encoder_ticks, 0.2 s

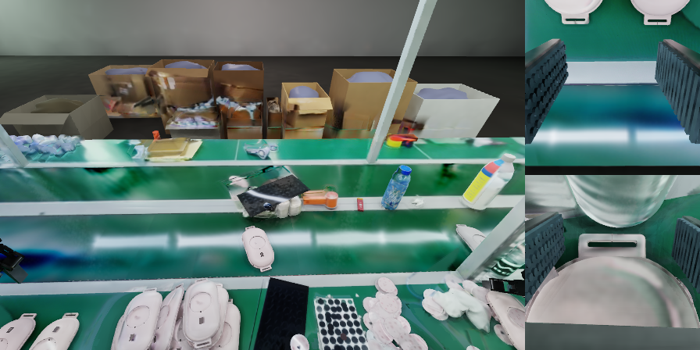R joints -43 -17 -90 124 20 -28, 466 -746 27, 52 -10 -85, -19 -98 0, 62. L joints -11 -7 -96 90 -101 -1, 389 608 209, -1 0 -100, -3 100 0, 51. Torso joints 243. Base. Camera 108 0 736, 79 0 -61, 0 -100 1
1564,1857,1030,3463,2273,1730,62,1927,1970,955,3076,897,2041,51,243,0,0,2048

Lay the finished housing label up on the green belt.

1563,1860,1033,3463,2271,1730,62,1927,1970,955,3076,897,2041,53,243,0,0,2048
